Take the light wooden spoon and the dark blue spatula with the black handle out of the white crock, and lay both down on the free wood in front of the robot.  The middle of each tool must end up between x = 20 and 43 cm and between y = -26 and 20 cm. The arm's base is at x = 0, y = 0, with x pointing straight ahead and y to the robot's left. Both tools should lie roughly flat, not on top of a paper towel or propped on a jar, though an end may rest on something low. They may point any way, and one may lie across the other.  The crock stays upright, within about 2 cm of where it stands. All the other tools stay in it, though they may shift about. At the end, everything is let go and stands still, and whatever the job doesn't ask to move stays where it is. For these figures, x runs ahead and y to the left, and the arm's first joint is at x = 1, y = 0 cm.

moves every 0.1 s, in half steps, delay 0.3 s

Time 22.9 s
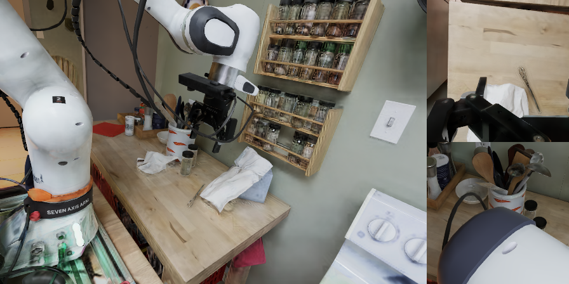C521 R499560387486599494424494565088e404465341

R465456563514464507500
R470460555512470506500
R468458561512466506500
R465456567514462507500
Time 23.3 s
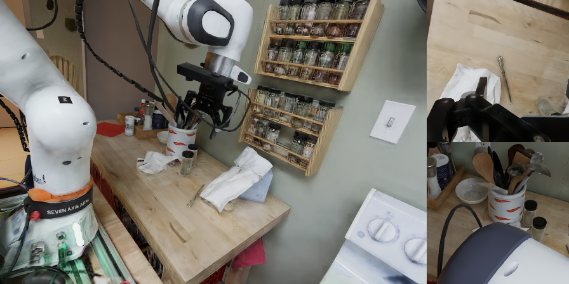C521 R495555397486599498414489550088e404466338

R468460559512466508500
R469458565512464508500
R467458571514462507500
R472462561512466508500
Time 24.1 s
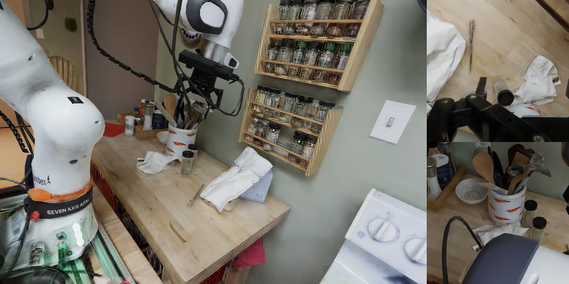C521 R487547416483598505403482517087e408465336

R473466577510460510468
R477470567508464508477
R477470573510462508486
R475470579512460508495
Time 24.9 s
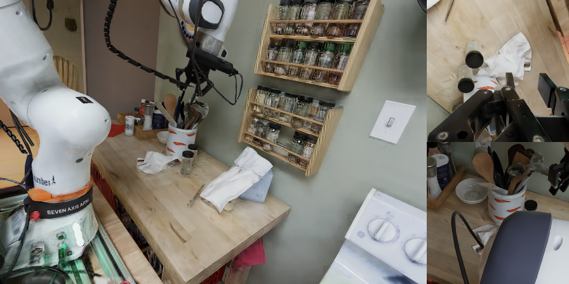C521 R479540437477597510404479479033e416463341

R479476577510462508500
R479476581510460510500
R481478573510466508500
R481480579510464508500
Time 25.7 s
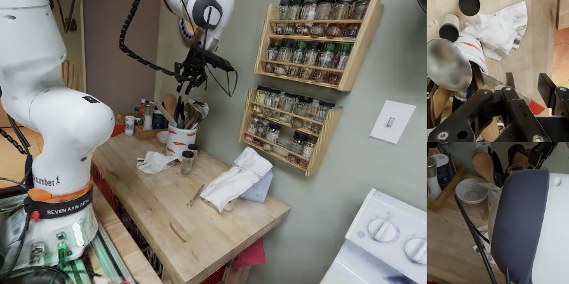C521 R472536459470595512418481446033e424461353

R487486579510464508500
R487490585510464508500
R486494589512462508500
R487494583510464508500
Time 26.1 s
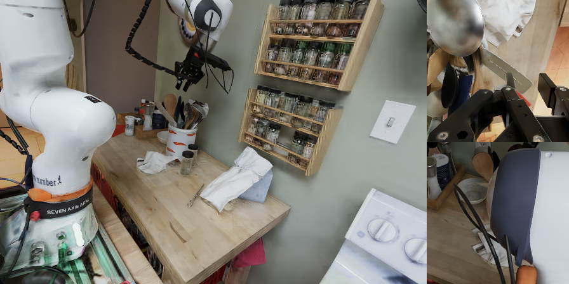C521 R469536470467593512429484431033e427461362

R487498587510462508500
R490500588510462508500
R489500586510464508500
R493498566508474506500
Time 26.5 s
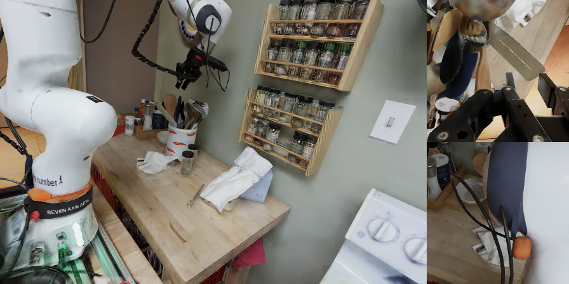C521 R466536482463592511442487419033e430462372

R494498558506478504500
R496496550506480504500
R496494544506480506500
R496494540506482506500
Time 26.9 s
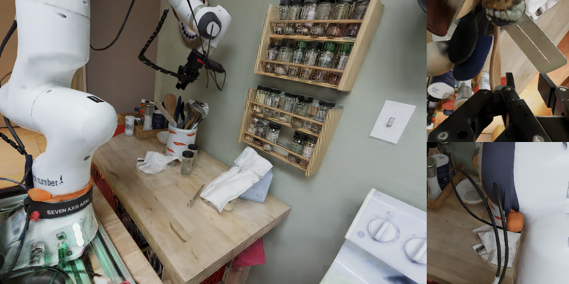C521 R465538493460591510455490411033e433465382

R495494536504484506500
R495494532504486504500
R495494528504488504500
R495492526504488504500
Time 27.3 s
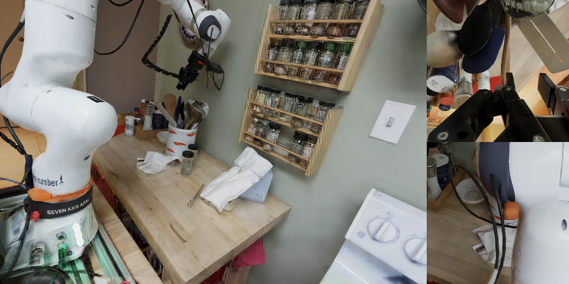C521 R464540498459591509462492408033e434467388

R495492524504488506500
R495490520502490506500
R497490516502492506500
R498490512502494504500
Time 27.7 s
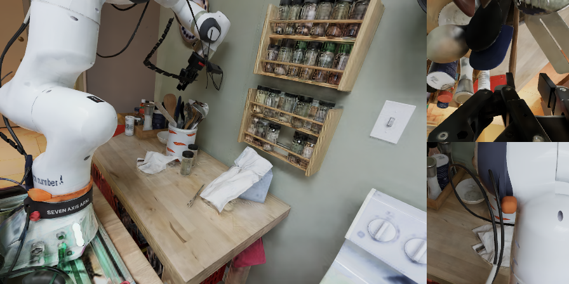C521 R464541502458590508466493406033e435469391

R498488508502494504500
R498488506502496504500
R496488504500496504500
R496488504500496504500
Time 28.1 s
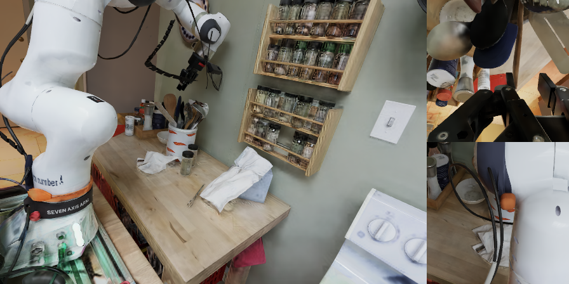C521 R464541503458590508468493405033e436470393

R498490504
R502494504
hold
hold
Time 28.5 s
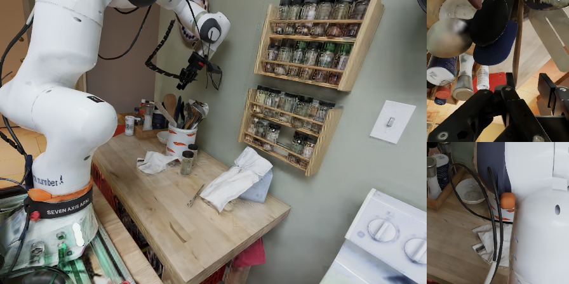C521 R463540504457590508469493405033e436470394

hold
hold
hold
hold
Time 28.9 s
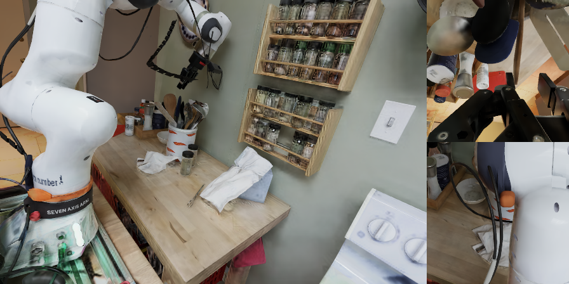C521 R464539504456590507470493405033e436470395

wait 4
R480520503500504500500
R462540508500506500500
R464540507500506500500
R462550510502508500500
R464550509502510498500
R466548507502510498500
R470538503502510496500
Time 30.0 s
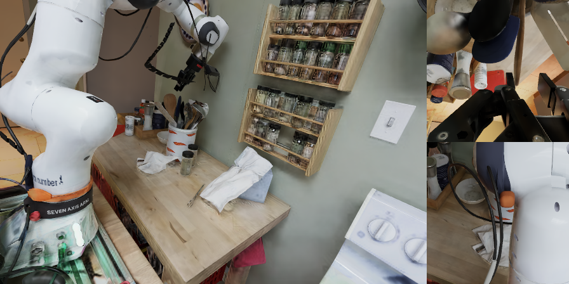C521 R460543505455589506471492405033e436470395

R474532503502508496500
R478528501502508496500
R482524501502508498500
R484522499502508498500
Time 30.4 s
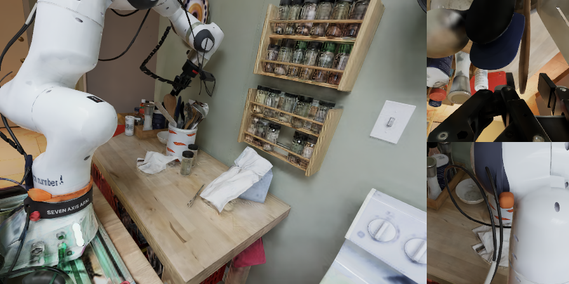C521 R456550506455589507470492405033e435470395

R484522501502508496500
R484522501502508496500
R484522501502506496500
R484518501502506496500
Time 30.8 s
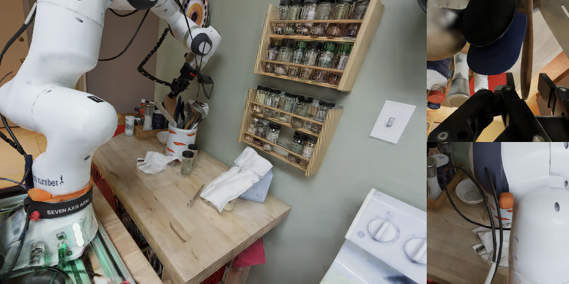C521 R454553507454589507469492405033e435470396

R488514500502506496500
R492510500504506496500
R494506500504506496500
R494506500502506498500
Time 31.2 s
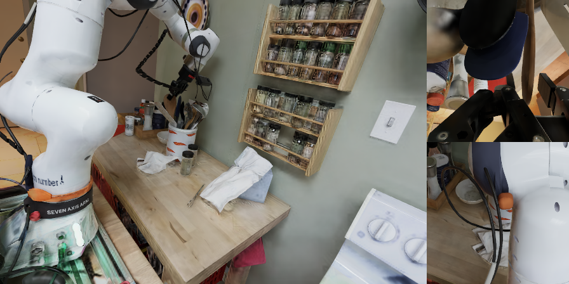C521 R453555507455589507469491405033e435470396

R494504498502506498500
R494504498502506498500
R494502496502506496500
R494500496
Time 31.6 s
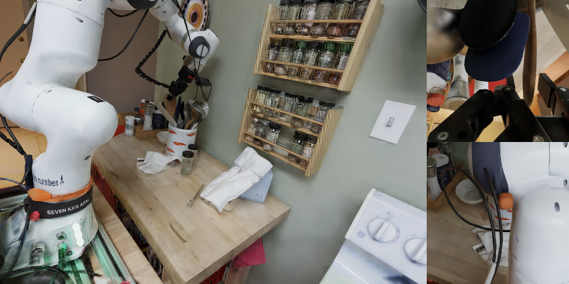C521 R453556507455589507469492405033e434470396

R498498494
R502498494
R504500496
R504502500
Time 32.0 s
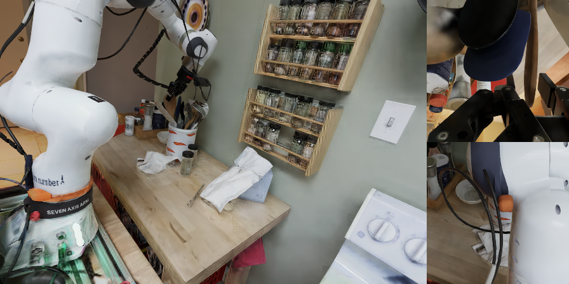C521 R451556507456589509467493406033e434470395

R502502502
R502502504
R502502504
R502502502
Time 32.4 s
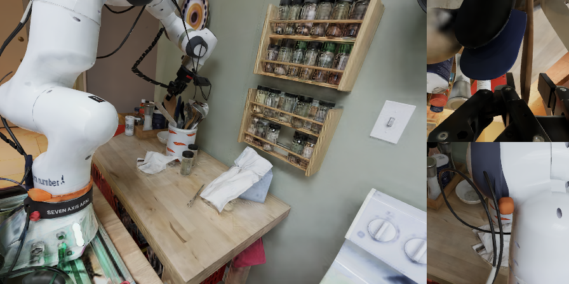C521 R452556507456589510466493406033e433469393

R502502502
R502502502
R502502502
R504502502500498500467
R504502502500498500467
R504502502500498500469
R504502502500498500479
R502502502500500500488
R502502502500498500492
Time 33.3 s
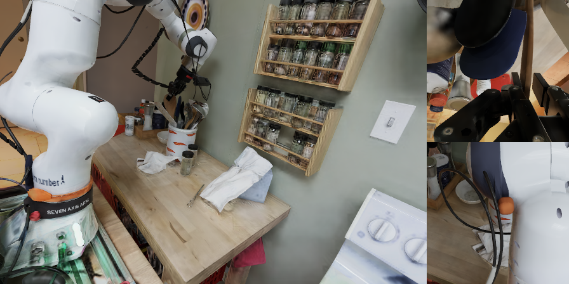C521 R451556507456589510466493406016e433469393

R502502502500498500492
R502502502500500500493
hold
hold
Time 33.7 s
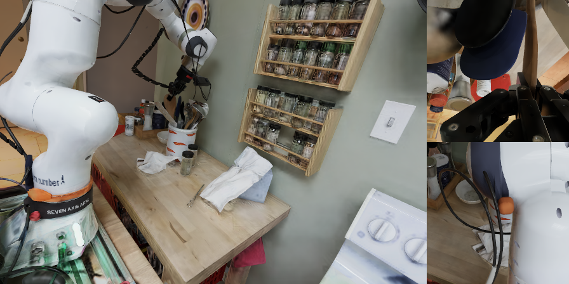C521 R452556507456589510466493406007e433469394

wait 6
R496480506
R492458512
R487430521
R481406527
R473386533
R469376535
R467370537
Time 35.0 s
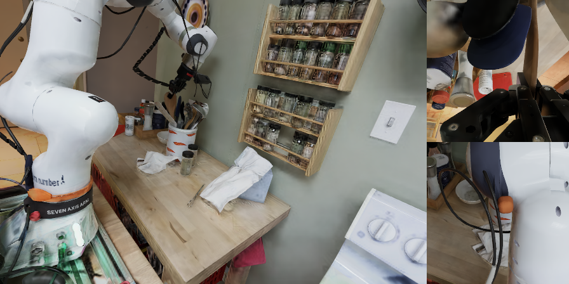C521 R451552509456589510466494406007e433470394

R466368539
R466366541
R466364541
R459360534498504498493
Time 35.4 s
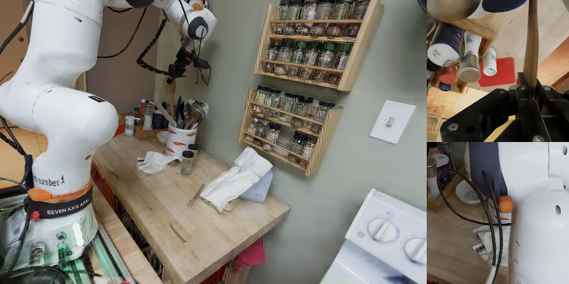C521 R447535514456589511467495406007e433470395

R455356524500504496493
R446354500506508490493
R439352480509512486493
R430354461511514484493
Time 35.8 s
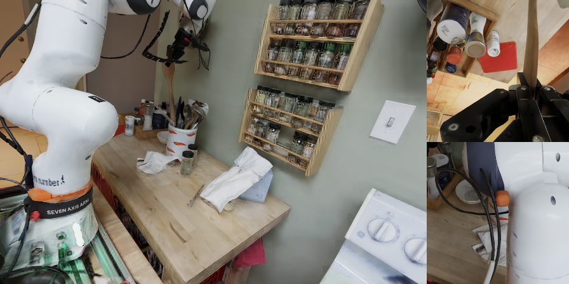C521 R442515519457589512466496406007e433472399

R424354443513514481493
R421354433515516481493
R423356429517516481493
R444400446514514489493
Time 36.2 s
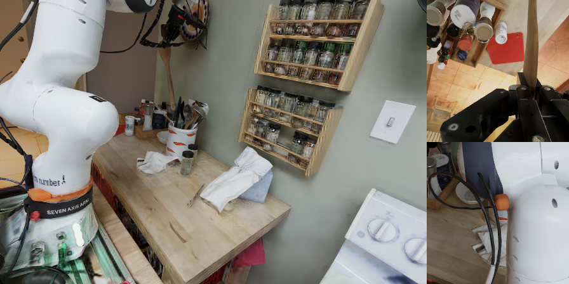C521 R435496519464592519462504408007e431471397

R465444465508510496493
R483484485504506500493
R492504496
R492508498
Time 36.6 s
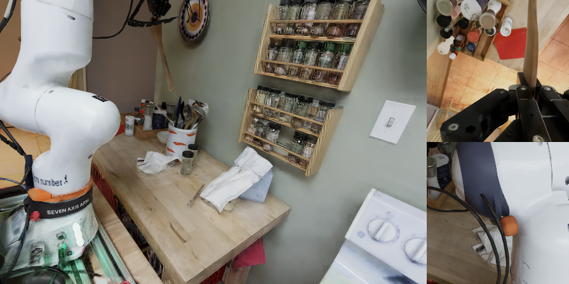C521 R426476511474593527458515410007e426466388

R492500496
R490494494
R490492490
R492492490
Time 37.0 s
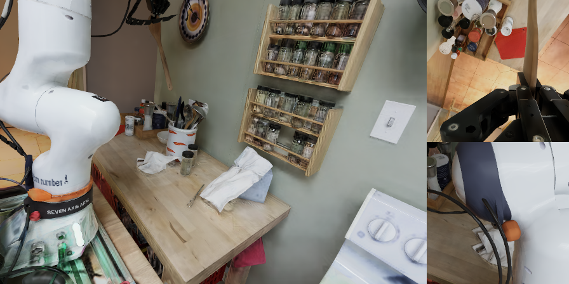C521 R426476510475593528457515411007e426465386

R496496492
hold
hold
R502502504
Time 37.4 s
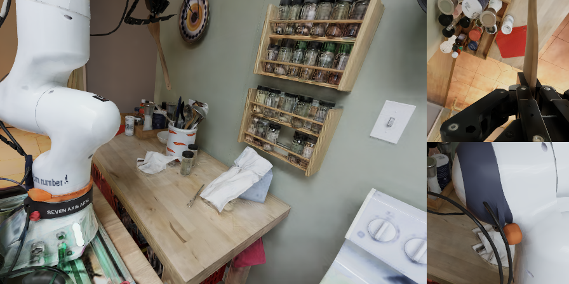C521 R424475510475592529456516412007e426465385

R502502504
R502500504
R502500504
R500500504
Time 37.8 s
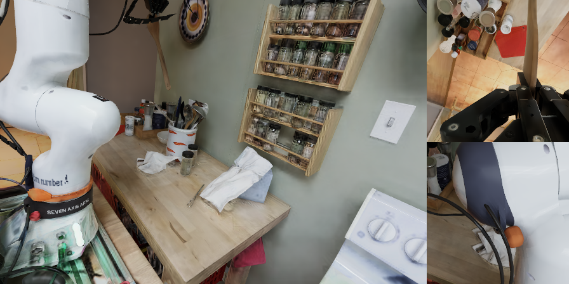C521 R424475509475592529456516412007e425465384

R500500504
R500500504
hold
R495502476496500494493
R490502448490500490493
R485508421485502487493
R482510397481502485493
R483518381479502485493
R487526374477502485493
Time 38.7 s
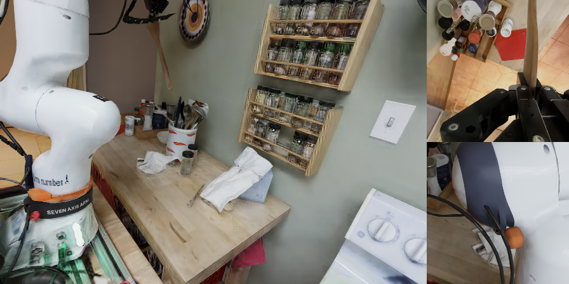C521 R424475508477593528456516412007e425464383

R492524396482502489493
R496534400481502487493
R498542398481502487493
R498542408481502487493
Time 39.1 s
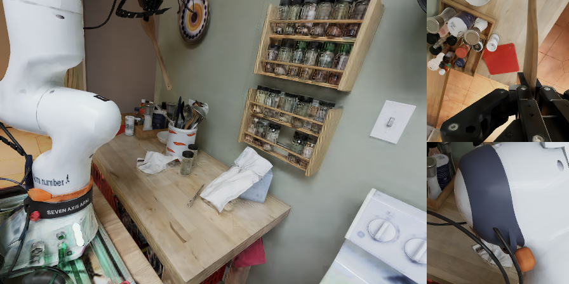C521 R422477495485597520457512411007e423462375

R500546404481502487493
R502552400481502485493
R504550404481502487493
R506558402481502487493
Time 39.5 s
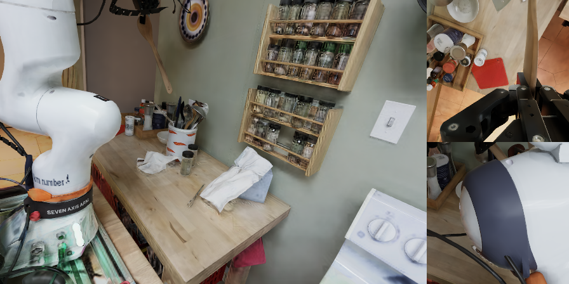C521 R423482485491599513457508410007e422461367

R510562400481502487493
R512562403481502485493
R514568403481502485493
R516570405481502485493
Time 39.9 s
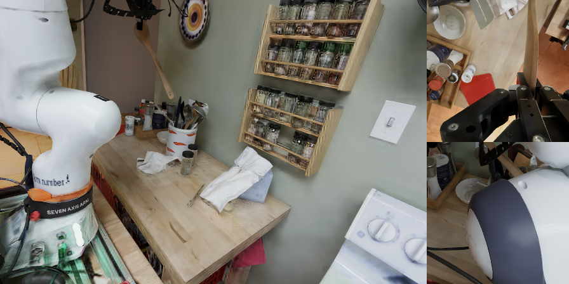C521 R424489475497600506457504410007e421461360

R516572407483502485493
R520574411483504485493
R523576413485504487493
R525578419487504486493
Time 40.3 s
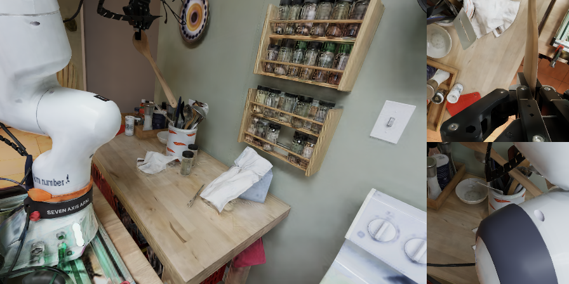C521 R426498464504600498457500410007e420461352

R529580423489502486493
R531582429489502484493
R531582429489502484493
R524560447494502488493
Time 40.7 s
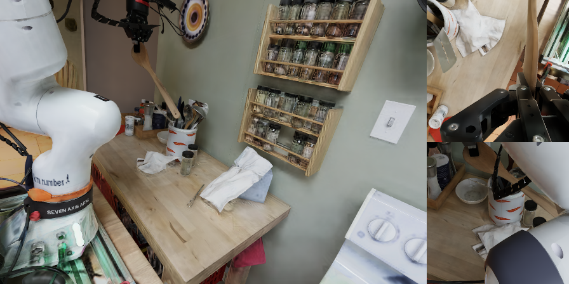C521 R430509454510599489456494410007e419462345

R526560449496502488493
R530562449496504488493
R534572443493504486493
R526556451494504490493
